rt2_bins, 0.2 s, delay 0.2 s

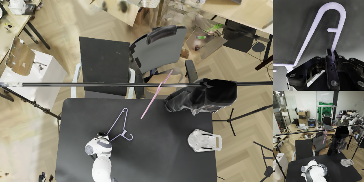R 635 133 24, 39 -20 -90, 48 88 1, 7. Camera 464 -125 1926, 29 1 -96, 5 -100 0

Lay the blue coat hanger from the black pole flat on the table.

0 128 128 128 128 128 128 254
